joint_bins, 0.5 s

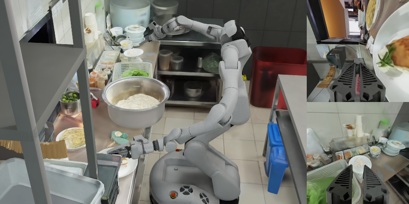R joints -71 -69 17 -103 102 -48 -50, 470 -593 275, 71 -35 -61, -45 -89 0, 43. L joints 73 64 32 -86 9 25 36, 485 588 143, 94 34 -4, -3 -2 -100, 13. Base. Camera 64 2137 1491, 10 -84 -54, -99 -12 0

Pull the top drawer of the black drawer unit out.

128 128 128 128 128 128 128 94 129 127 128 123 129 134 128 17 128 128 128
